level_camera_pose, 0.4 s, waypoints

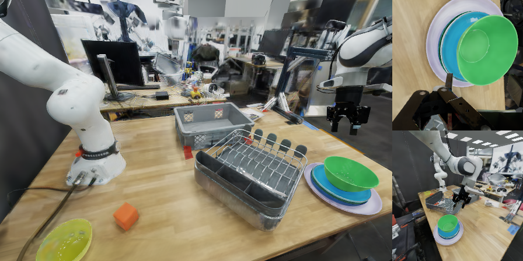R 576 328 507, 2 91 -42, 4 -42 -91, 70. Camera 536, 1 55 84, 100 -2 0
R644582377502591458504458409070

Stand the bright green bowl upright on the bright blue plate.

R644582377502591459504459409070
